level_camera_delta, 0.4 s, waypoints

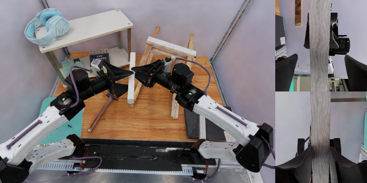R 6 476 429, -80 3 59, 2 100 -2, 30. L -20 471 382, 83 3 55, 2 -100 2, 80. Camera 846, 2 82 57, 100 -3 0

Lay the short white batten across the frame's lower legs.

R500500500500500500470 L500501500500500501496
